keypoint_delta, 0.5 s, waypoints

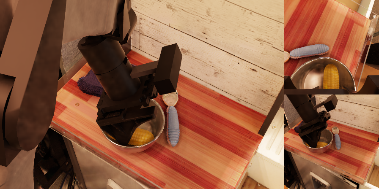R -31 580 337, 41 87 -28, -18 -22 -96, 46. Camera 608, 0 81 58, 100 0 0

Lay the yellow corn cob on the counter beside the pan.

R503502498501498496504500505
